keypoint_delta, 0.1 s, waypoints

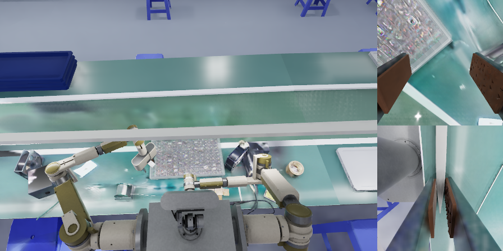R 3 1359 302, 0 100 0, -4 0 100, 7. L -240 1221 508, 0 100 0, -61 0 -79, 66. Camera 1372, 0 84 54, 100 0 0

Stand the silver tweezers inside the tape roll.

R499484503502500502502500494 L499500500497500496503500503
